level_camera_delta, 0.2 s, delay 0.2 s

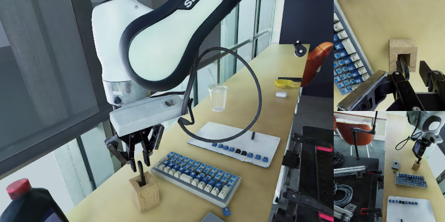R -92 308 392, -1 100 1, -86 -1 -51, 32. Camera 450, -4 41 91, 100 9 0

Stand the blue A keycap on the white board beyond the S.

R570502479499515499499
